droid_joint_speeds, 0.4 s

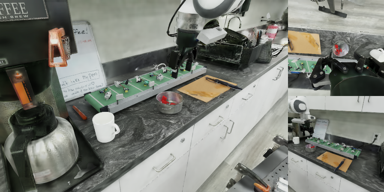R joints 1 -5 20 -130 1 131 4, 489 190 177, 7 0 -100, -26 97 -2, 88. Camera 46 625 425, 75 -45 -49, -52 -86 -1

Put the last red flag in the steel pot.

[-0.04, 0.00, 0.04, 0.00, 0.00, 0.01, 0.00, 0.00]
